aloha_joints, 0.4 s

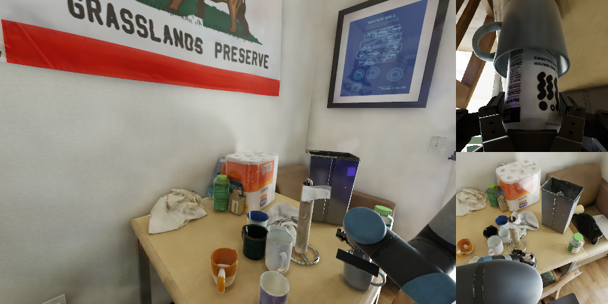R joints -190 -79 152 -185 -136 -119, 341 -104 131, 13 -76 -64, 98 17 0, 55. Camera 196 585 540, 76 -61 -20, -62 -78 4
[-3.312, -1.383, 2.648, -3.223, -2.381, -2.083, 0.64]

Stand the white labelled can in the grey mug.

[-3.312, -1.371, 2.650, -3.230, -2.378, -2.082, 0.80]
